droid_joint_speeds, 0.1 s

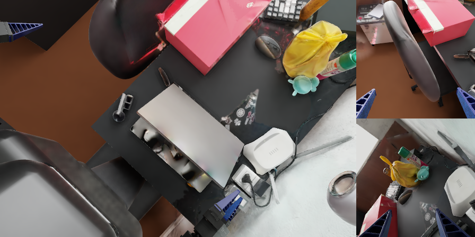R joints 61 -27 7 -140 -44 -16 -65, 251 -303 219, 99 -9 -13, -16 -63 -76, 55. L joints 65 49 69 -130 125 52 136, 242 417 334, 76 -30 -58, -37 -93 0, 103. Camera 255 -49 873, 6 3 -100, 68 -73 2

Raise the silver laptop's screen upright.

[0.28, -0.50, 0.60, 0.32, 0.13, -1.10, 0.65, 0.60, 0.00, 0.00, 0.00, 0.00, 0.00, 0.00, 0.00, 0.00]
